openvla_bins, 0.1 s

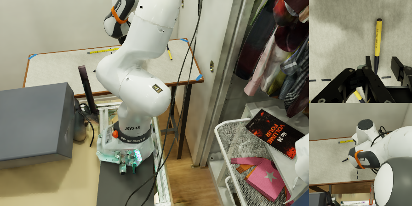R -138 -219 1369, 0 66 75, 12 75 -65, 38. Camera 932, 0 -65 -76

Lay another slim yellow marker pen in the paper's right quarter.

128 129 129 128 128 128 109
